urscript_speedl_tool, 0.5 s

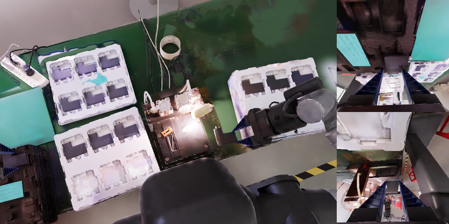R 235 926 159, -52 84 -14, 24 -1 -97, 38. L -523 940 77, 25 96 7, -27 0 96, 53. Camera 1085, 0 97 26, 100 0 0

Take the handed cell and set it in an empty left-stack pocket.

speedl(in_tool([-0.111, 0.009, 0.074, 0.00, -0.03, 0.00]), a=5) # right
rq_move(200) # right
speedl(in_tool([-0.057, -0.015, -0.027, 0.00, 0.00, 0.00]), a=5) # left
rq_move(121) # left
